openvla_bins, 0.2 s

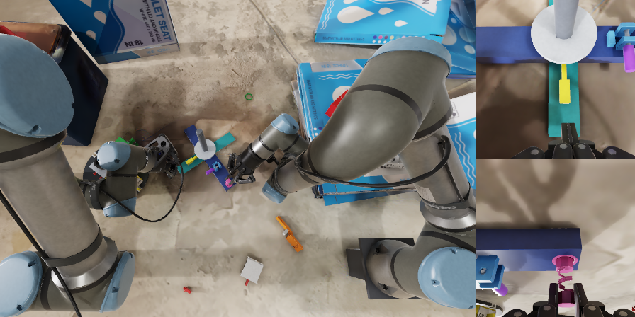R -29 80 898, -57 62 54, 58 77 -26, 17. L -234 22 897, 29 10 95, 59 76 -26, 0. Camera 945, 1 -33 -94

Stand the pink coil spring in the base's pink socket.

128 128 129 128 128 128 0 128 128 128 128 128 128 0
